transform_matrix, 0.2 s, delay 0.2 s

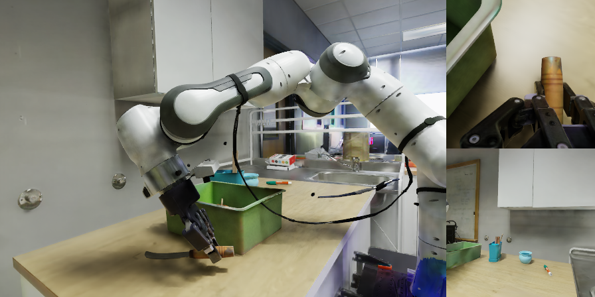R 403 377 39, -45 -24 -86, -53 85 4, 24. Camera 75 786 292, 59 -81 -6, -81 -59 -4
matrix: -0.723 -0.527 -0.447 0.403 -0.470 0.849 -0.242 0.377 0.507 0.035 -0.861 0.039; gripper: 0.024

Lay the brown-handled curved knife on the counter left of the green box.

matrix: -0.731 -0.520 -0.441 0.402 -0.447 0.854 -0.267 0.378 0.516 0.002 -0.857 0.019; gripper: 0.042
